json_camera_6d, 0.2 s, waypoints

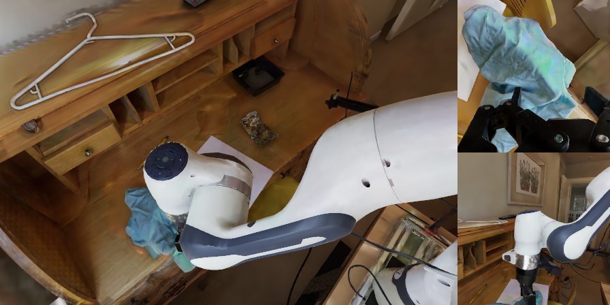R -96 189 713, 0 51 86, -10 86 -51, 81. Camera 1054, 0 -52 -86
{"arm": {"position": [-0.096, 0.189, 0.713], "rotation": [0.995, 0.084, -0.045, -0.095, 0.856, -0.509], "gripper": 0.081}}

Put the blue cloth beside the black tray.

{"arm": {"position": [-0.101, 0.213, 0.756], "rotation": [0.995, 0.085, -0.051, -0.099, 0.852, -0.514], "gripper": 0.081}}
